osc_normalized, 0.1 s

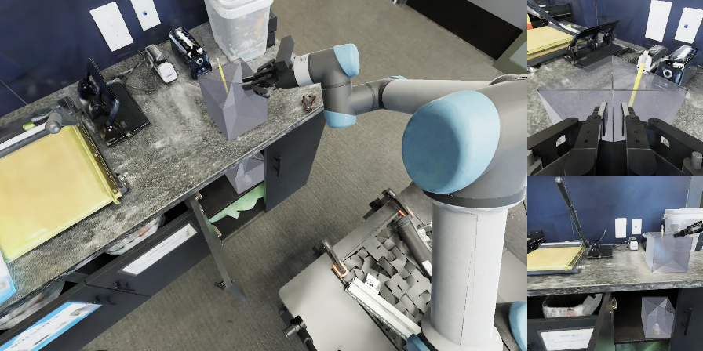R 824 85 541, 65 62 -45, 69 -72 1, 16. Camera 298 384 1147, 37 -25 -89, -56 -83 0

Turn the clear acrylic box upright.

[0.001, 0.002, -0.004, -0.001, 0.005, -0.001, 0.87]
